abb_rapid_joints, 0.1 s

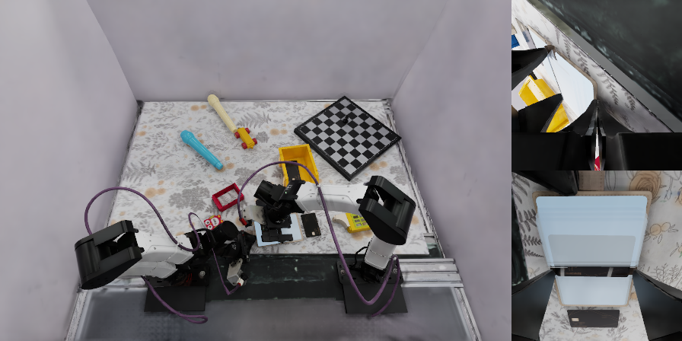R joints 60 100 61 -37 -11 -36, 150 -20 25, -5 28 -96, 99 14 -1, 92. L joints -65 65 4 17 13 102, 111 63 11, 11 -73 -67, -9 66 -74, 0. Camera -195 54 953, 53 0 -85, -1 -100 -1
T_ROB_R: MoveAbsJ [60.2,100.4,60.7,-37.4,-10.8,-36.1], vmax, fine, tool0;
T_ROB_R: g_MoveTo 91.6;
T_ROB_L: MoveAbsJ [-64.5,64.5,4.2,17.0,13.0,102.3], vmax, fine, tool0;
T_ROB_L: g_MoveTo 0.0;

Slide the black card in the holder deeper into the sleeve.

T_ROB_R: MoveAbsJ [60.6,100.4,60.5,-37.4,-10.6,-35.7], vmax, fine, tool0;
T_ROB_R: g_MoveTo 92.0;
T_ROB_L: MoveAbsJ [-64.4,64.8,4.3,16.7,13.2,102.3], vmax, fine, tool0;
